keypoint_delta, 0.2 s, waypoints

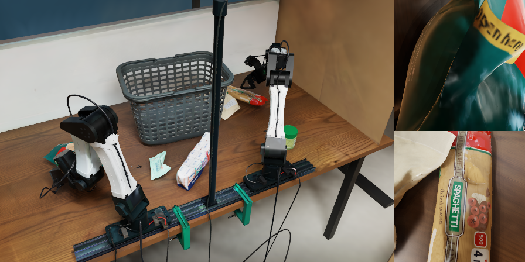R 252 844 1469, -56 73 40, 60 1 80, 110. L -425 888 950, -25 40 88, -25 -90 34, 84. Camera 949, 0 61 79, 100 0 0

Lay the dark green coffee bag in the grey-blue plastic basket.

R500500500 L484412498524512493488445528
